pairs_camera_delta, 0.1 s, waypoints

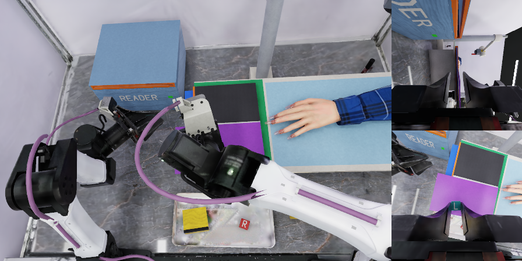R 21 40 677, -9 -38 92, 96 -29 -3, 24. L -111 -35 807, 74 -64 23, -9 -43 -90, 31. Camera 835, -10 -44 -89

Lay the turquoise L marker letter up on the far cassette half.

R: position x=-11 y=-67 z=+23 rotation rx=+1.1 ry=-6.1 rz=-2.4 grip=-11 | L: position x=+0 y=+0 z=+0 rotation rx=-0.2 ry=-0.1 rz=-0.4 grip=+1
